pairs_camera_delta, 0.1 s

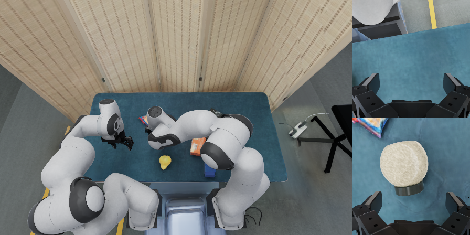R -125 113 1228, -6 43 90, 99 15 0, 85. L -310 178 1091, 4 77 63, -98 -9 18, 85. Camera 1242, -2 -49 -87

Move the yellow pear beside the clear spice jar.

R: position x=-5 y=+24 z=+0 rotation rx=+12.6 ry=+0.2 rz=-5.5 grip=+1 | L: position x=-10 y=-7 z=+7 rotation rx=+0.4 ry=-0.2 rz=+0.6
